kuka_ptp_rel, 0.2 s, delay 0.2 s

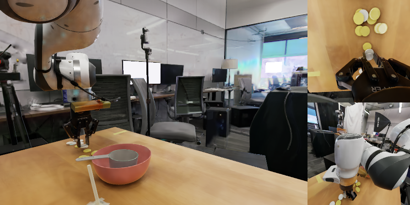R joints -20 67 62 -100 -70 120 -21, 542 339 29, 0 -1 -100, -100 1 0, 27. Camera 260 -366 285, 69 71 -14, 72 -69 -2

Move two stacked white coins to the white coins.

PTP_REL {A1 0.08, A2 0.12, A3 -0.04, A4 0.15, A5 0.01, A6 -0.01, A7 -0.08}
GRIP(15.9)
